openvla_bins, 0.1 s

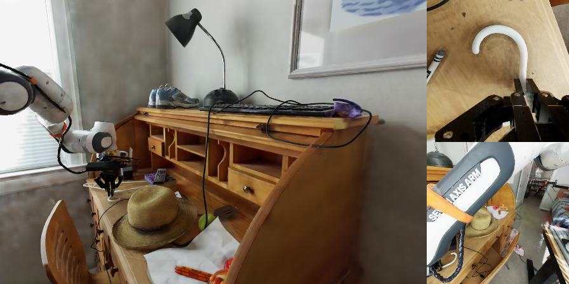R -489 246 1010, 0 98 19, -99 2 -14, 7. Camera 451, 0 -98 -18

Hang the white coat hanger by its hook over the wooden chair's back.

120 126 119 127 115 124 1
